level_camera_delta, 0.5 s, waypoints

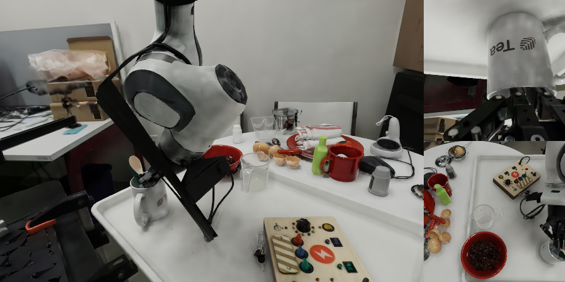R -170 303 490, -58 72 39, -56 0 -83, 8. Camera 399, -3 38 92, 100 7 0

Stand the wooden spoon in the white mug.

R499499502500500500493
